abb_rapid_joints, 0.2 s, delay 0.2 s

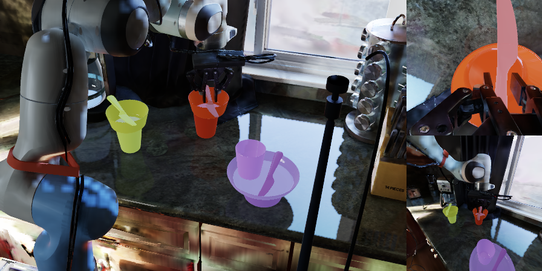R joints -5 18 -6 -104 2 122 -38, 625 -110 141, 0 -1 -100, -44 90 -1, 29. Camera -547 -463 889, 77 25 -59, 30 -95 0
MoveAbsJ [-4.6,17.6,-5.8,-103.9,1.8,122.4,-37.6], vmax, fine, tool0;
g_MoveTo 28.9;

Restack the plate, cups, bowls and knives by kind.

MoveAbsJ [-4.6,17.4,-5.7,-104.1,1.9,122.4,-37.5], vmax, fine, tool0;
g_MoveTo 28.8;
